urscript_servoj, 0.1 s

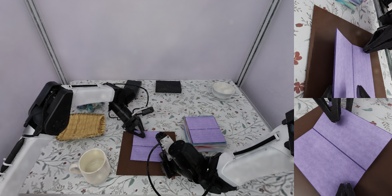R joints 62 104 35 29 17 14, 236 -60 17, 61 50 -61, 64 -77 0, 0. L joints -33 146 116 -61 56 43, 324 21 32, -46 -69 -56, -79 3 61, 28. Camera -81 -20 578, 77 4 -64, 4 -100 -1
servoj([1.0746, 1.8233, 0.6169, 0.5110, 0.3010, 0.2521]) # right
rq_move(255) # right
servoj([-0.5726, 2.5514, 2.0322, -1.0679, 0.9780, 0.7438]) # left
rq_move(173) # left

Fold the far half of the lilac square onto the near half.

servoj([-0.5887, 2.4885, 2.0125, -1.1568, 0.9491, 0.7700]) # left
rq_move(170) # left
